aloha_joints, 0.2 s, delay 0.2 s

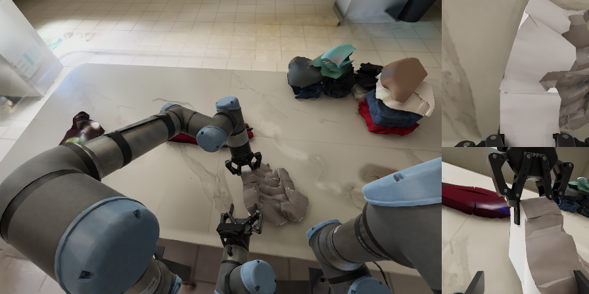R joints 24 -96 -138 -94 34 132, 246 -21 118, 95 -10 -29, 0 -95 32, 87. L joints -109 -102 -108 -75 67 -31, 357 -26 134, -35 -29 -89, 29 -94 19, 42. Camera 7 4 875, 54 11 -84, 13 -99 -4
[-1.906, -1.776, -1.883, -1.310, 1.173, -0.545, 0.48, 0.415, -1.679, -2.408, -1.638, 0.585, 2.312, 0.99]

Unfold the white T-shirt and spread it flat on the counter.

[-1.906, -1.776, -1.883, -1.310, 1.173, -0.545, 0.06, 0.458, -1.586, -2.472, -1.572, 0.558, 2.247, 1.00]
